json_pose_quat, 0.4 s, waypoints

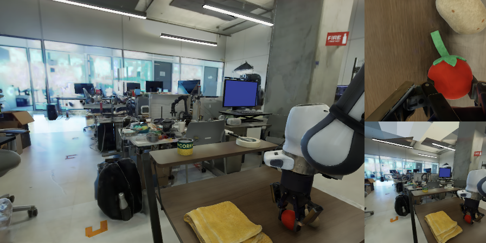R 561 51 19, 0 0 -100, -100 1 0, 43. Camera 270 535 395, 90 -40 -18, -40 -92 3
{"arm": {"position": [0.561, 0.051, 0.019], "rotation": [0.001, 0.703, -0.711, 0.000], "gripper": 0.043}}

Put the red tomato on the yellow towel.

{"arm": {"position": [0.565, 0.063, 0.079], "rotation": [0.003, 0.684, -0.729, -0.003], "gripper": 0.003}}
